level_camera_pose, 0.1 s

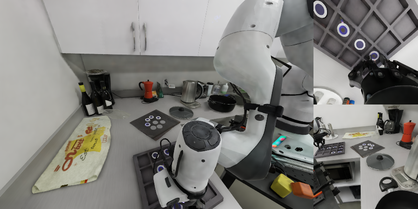R 89 472 140, 1 100 0, 90 0 -44, 37. Camera 498, 1 46 89, 100 -2 0
R522618285501600500590500456037

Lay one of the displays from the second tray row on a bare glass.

R521617285500600500590500456036
